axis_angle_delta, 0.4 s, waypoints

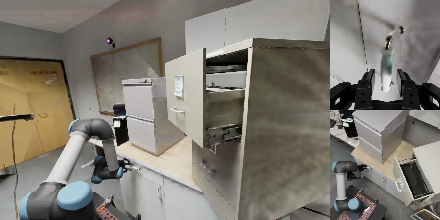R 503 267 -74, 72 -50 -48, 56 0 83, 32. Camera -163 -590 669, 80 55 -23, 55 -83 -6

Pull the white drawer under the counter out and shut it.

position: 1.0 -0.5 -0.6; rotation: 0.98 0.15 0.16 0.3; gripper: 3.2
